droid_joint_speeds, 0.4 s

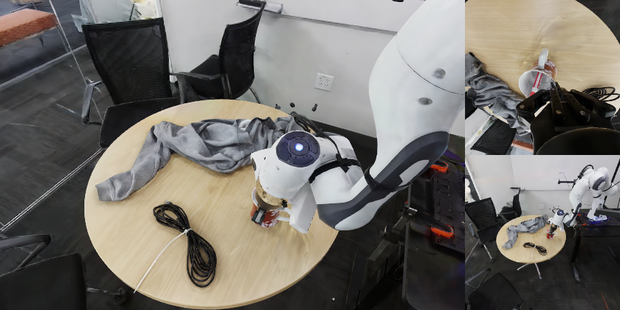R joints 45 51 -22 -122 -5 175 37, 532 168 113, 20 -21 -96, 5 98 -21, 6. Camera 412 578 756, 32 -63 -71, -90 -44 -1

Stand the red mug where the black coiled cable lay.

[0.11, 0.15, -0.01, -0.07, -0.03, 0.24, -0.02, 1.00]
